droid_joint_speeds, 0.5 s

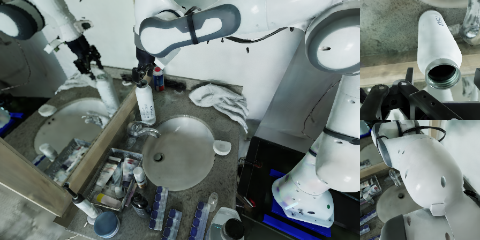R joints -12 17 9 -94 -3 124 -5, 705 -51 262, 23 0 -97, -3 100 -1, 79. Camera 293 451 700, 30 -61 -73, -90 -44 0

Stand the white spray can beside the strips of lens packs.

[0.01, 0.06, 0.00, 0.00, -0.01, 0.05, 0.01, 0.08]
